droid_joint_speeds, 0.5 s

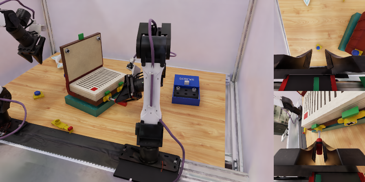R joints 12 96 45 -24 -66 -31, 228 -111 69, -8 91 -40, 75 -21 -63, 21. L joints 3 66 59 -48 3 3, 273 313 175, 57 -2 -82, -2 -100 1, 49. Camera -556 -440 623, 81 26 -52, 30 -95 0

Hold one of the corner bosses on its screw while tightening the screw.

[-0.15, 0.00, 0.04, -0.30, -0.04, -0.29, 1.00, -0.15, 0.29, 0.08, 0.33, -0.12, -0.17, 0.47]
